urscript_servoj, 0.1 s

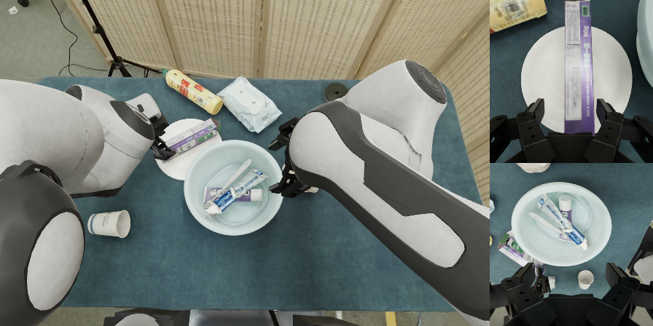R joints 28 -23 -11 -150 31 131 40, 377 -47 272, -3 47 -88, -100 -5 1, 85. L joints -9 14 9 -140 -58 157 63, 512 242 80, 22 -29 -93, -82 -57 -2, 63. Camera 144 4 860, 38 1 -93, 6 -100 1
servoj([0.4870, -0.4054, -0.1877, -2.6246, 0.5424, 2.2825, 0.7033]) # right
rq_move(0) # right
servoj([-0.1592, 0.2467, 0.1549, -2.4380, -1.0151, 2.7459, 1.1048]) # left
rq_move(65) # left

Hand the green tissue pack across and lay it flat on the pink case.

servoj([-0.0844, 0.0490, 0.2701, -2.4983, -0.7451, 2.5323, 1.1048]) # left
rq_move(0) # left
